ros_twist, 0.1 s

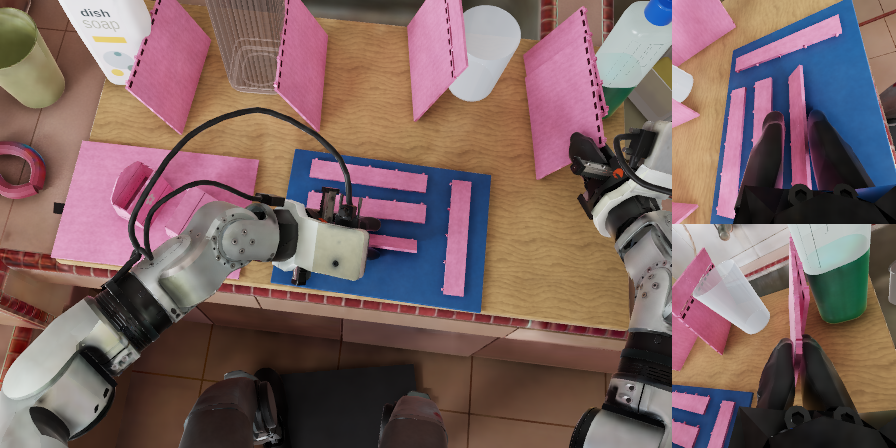R 373 -336 79, 92 8 -39, -10 -91 -41, 3. L 298 -98 37, 12 -77 -62, -87 21 -43, 19. Camera 91 -47 698, 32 -3 -95, -9 -100 0

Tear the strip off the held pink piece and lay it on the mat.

right_twist: {linear: {x: -0.004, y: 0.000, z: 0.010}, angular: {x: 0.02, y: -0.02, z: 0.01}}
right_gripper: {position: 0.015}
left_twist: {linear: {x: -0.023, y: -0.004, z: 0.024}, angular: {x: 0.00, y: 0.00, z: 0.00}}
left_gripper: {position: 0.030}
